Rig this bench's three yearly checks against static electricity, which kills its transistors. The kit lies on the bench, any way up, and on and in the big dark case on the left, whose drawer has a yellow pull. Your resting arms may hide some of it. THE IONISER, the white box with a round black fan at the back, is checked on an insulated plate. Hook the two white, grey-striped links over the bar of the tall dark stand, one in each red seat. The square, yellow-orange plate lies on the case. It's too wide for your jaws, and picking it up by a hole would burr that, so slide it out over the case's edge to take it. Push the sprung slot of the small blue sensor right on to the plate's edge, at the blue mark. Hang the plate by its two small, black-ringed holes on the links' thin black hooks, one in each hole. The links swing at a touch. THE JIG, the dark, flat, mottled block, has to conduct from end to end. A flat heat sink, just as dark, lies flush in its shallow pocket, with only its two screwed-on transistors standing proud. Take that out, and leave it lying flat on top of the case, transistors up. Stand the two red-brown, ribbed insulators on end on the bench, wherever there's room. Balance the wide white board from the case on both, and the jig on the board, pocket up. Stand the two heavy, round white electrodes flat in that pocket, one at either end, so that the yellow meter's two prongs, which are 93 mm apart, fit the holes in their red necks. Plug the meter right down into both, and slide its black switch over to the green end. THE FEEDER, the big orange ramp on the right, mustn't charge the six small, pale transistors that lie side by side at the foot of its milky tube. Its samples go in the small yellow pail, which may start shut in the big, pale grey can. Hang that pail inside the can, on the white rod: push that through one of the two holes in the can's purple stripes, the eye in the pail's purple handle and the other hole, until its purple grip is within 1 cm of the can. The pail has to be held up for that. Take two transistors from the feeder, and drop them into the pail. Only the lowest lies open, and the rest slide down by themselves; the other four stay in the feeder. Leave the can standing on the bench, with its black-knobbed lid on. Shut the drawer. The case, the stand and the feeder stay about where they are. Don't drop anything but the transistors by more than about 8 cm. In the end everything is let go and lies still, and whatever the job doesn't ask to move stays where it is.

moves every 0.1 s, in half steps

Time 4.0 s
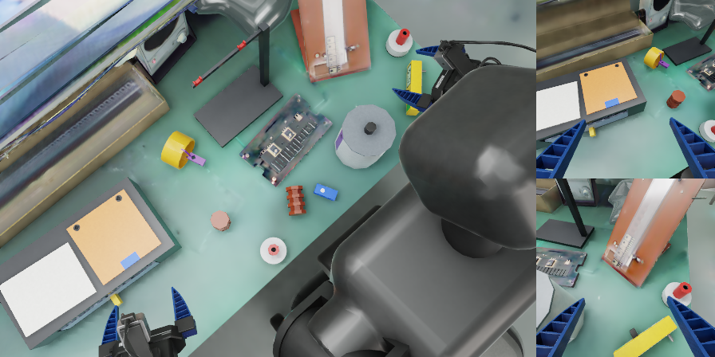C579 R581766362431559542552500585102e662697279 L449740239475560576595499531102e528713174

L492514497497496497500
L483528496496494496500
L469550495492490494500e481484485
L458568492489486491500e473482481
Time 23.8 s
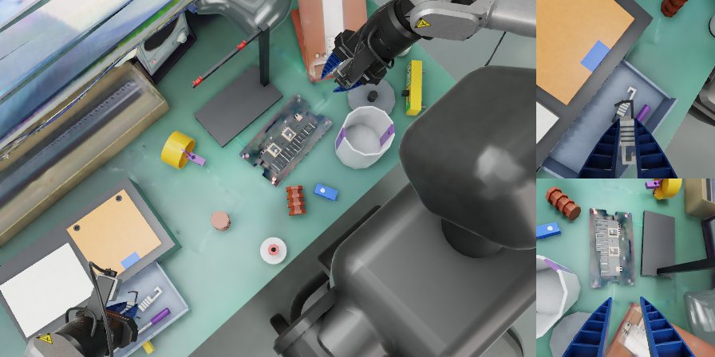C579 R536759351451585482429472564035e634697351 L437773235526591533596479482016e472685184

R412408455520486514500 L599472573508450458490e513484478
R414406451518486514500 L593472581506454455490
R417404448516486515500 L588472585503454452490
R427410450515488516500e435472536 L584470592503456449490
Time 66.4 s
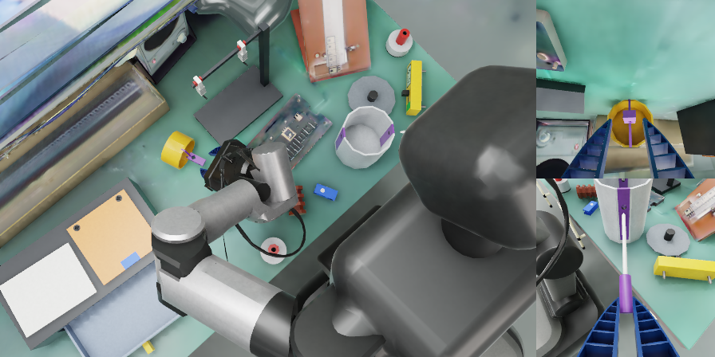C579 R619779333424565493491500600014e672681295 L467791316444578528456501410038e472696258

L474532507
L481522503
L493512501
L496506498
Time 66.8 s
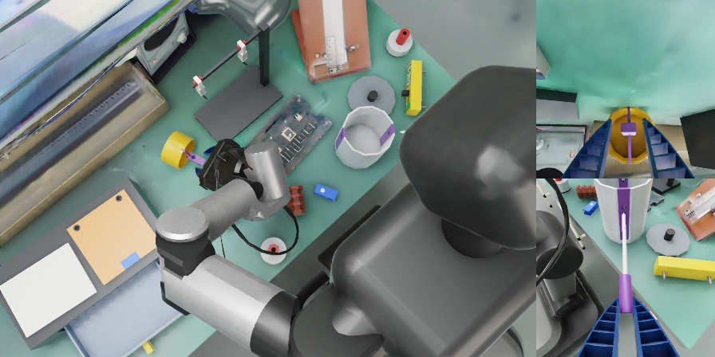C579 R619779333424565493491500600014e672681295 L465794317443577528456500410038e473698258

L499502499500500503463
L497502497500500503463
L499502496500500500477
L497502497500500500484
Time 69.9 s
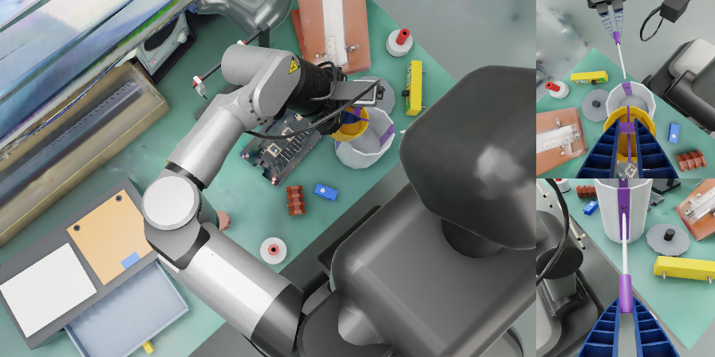C579 R619779333424565493491500600014e672681295 L552741329568573501495506400017e475682270

L574526502489472472490
L552520502493482480490
L537514499495488486490
L518506500498494494490
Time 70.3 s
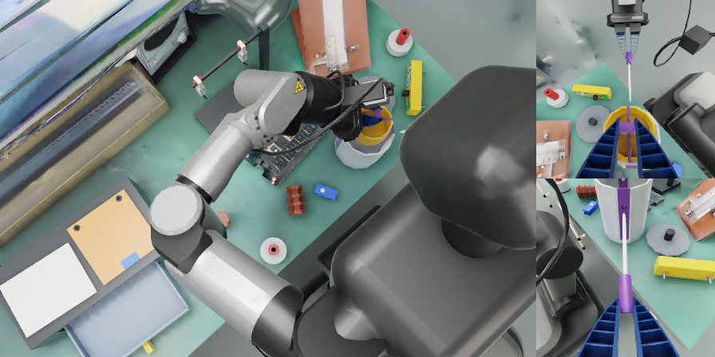C579 R619779333424565493491500600014e672681295 L561745329577564507509500400017e476690268

L506500498
L503498500
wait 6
L500514500
L499530499
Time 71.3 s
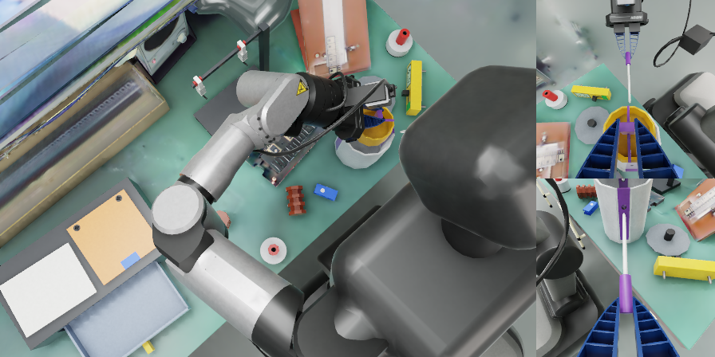C579 R619779333424565493491500600014e672681295 L562747329577564507508500400017e477691268

L497556500
L497570500
L500576497
L500578497
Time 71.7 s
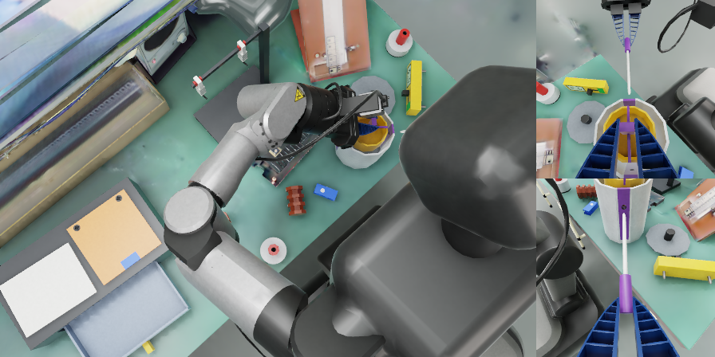C579 R619779333424565493491500600014e672681295 L562760329577564507508501400017e481698267

L499572499
L499564499
L500548500
L500534497
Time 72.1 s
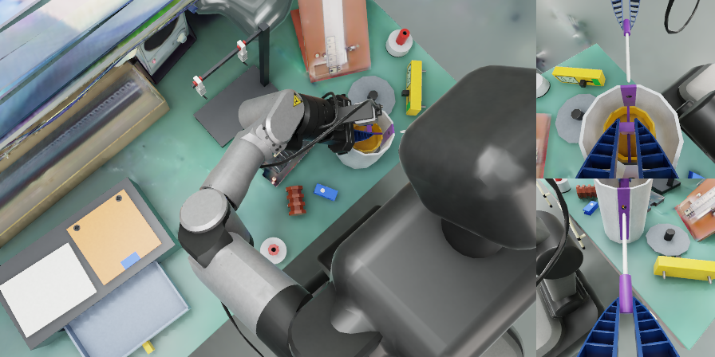C579 R619779333424565493491500600014e672681295 L562772329577564507508500400017e485703267

L500518497
L500508497
hold
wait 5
R494500500500500497490 L500498500
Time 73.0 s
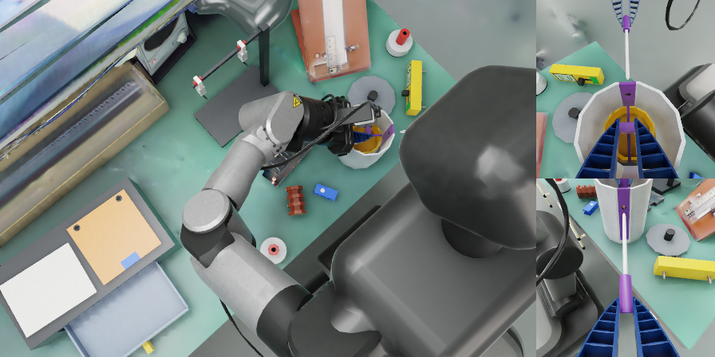C579 R618779334424565494491500600014e672681295 L562773329577564507509500400017e486704267

R486500499 L499496499501498501490
R486498493
R493500493
R499502493
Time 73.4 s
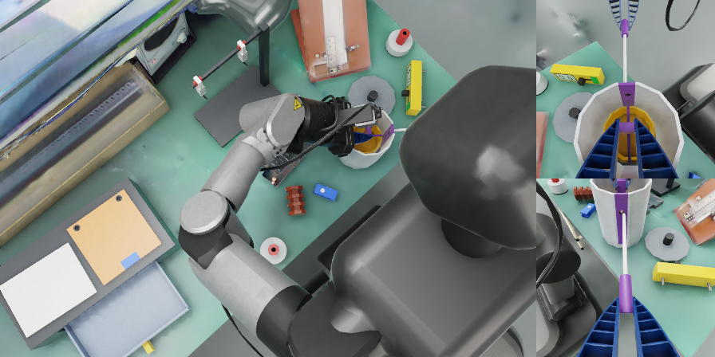C579 R615779334424565494491499600014e672681295 L562773329576564507509500400017e485704266

R505502493
R506502495
R506500495
R506500495
R507502496
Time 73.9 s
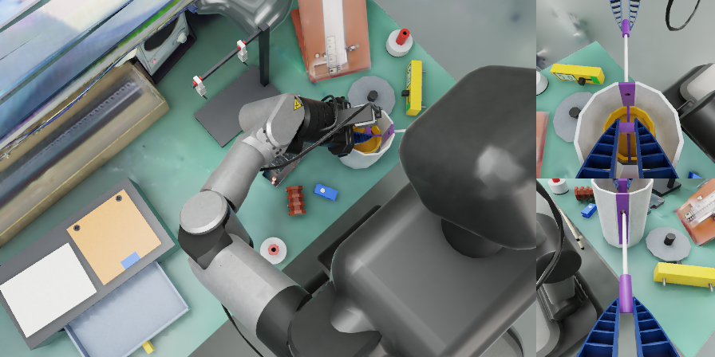C579 R615779334425565494491499600014e673681295 L561773329576564508509500400017e485704266

R506502498
R504500499
hold
hold
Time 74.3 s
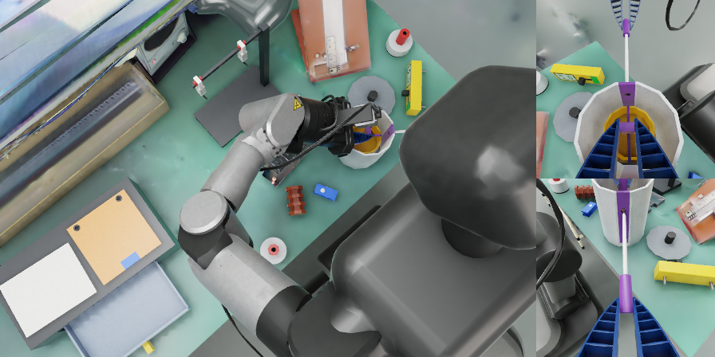C579 R615779333425566493491500600014e673681295 L561773329576564508509501400017e485704266

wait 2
R494500500
R490500498
R486500496
R485500498
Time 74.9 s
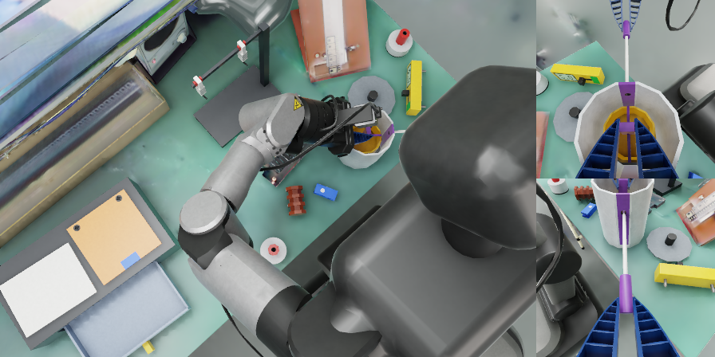C579 R613779333425566493491500600014e673680295 L561773329576564508509501400017e485704266

R485500498
R485500498
R482500497
R476500497
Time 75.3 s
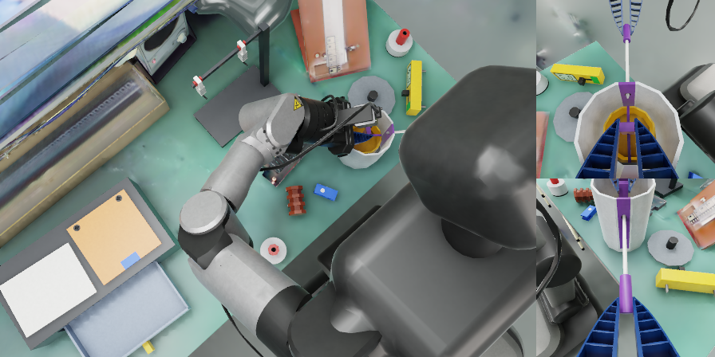C579 R610779333425566493491500600014e673680295 L561773329576564508509501400017e485704266

R470500497
R466500498
R466500498
R467500499
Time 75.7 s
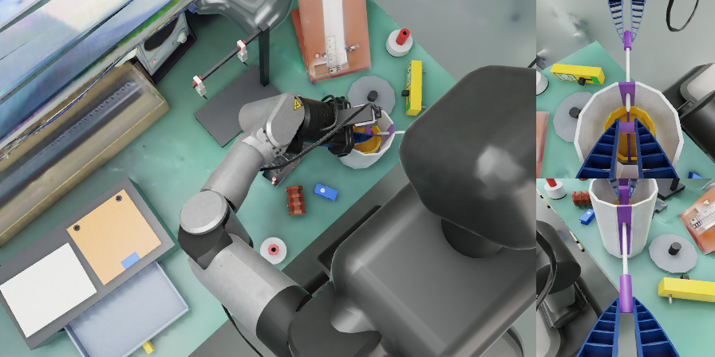C579 R605779332425566494492500600014e673680296 L561773329576564508509501400017e485704266

R472498501
R476498503
R477498501
R477498501
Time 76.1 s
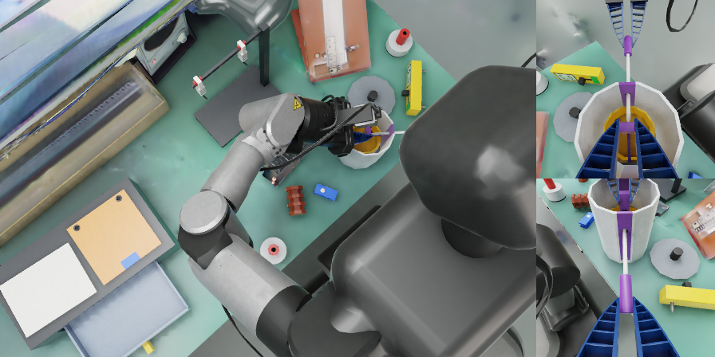C579 R602779331425566493492500600014e673680297 L561773329576564508509501400017e485704266

R479498503
R480498502
R486498502
R490498504
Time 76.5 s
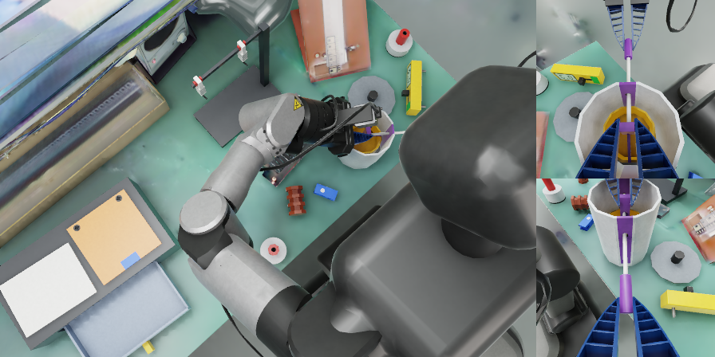C579 R600779331425566493491500600014e673681297 L561773329576564508509501400017e485704266

R493500504
R493500504
R493498504
R493498504
R494498502
R496500501
hold
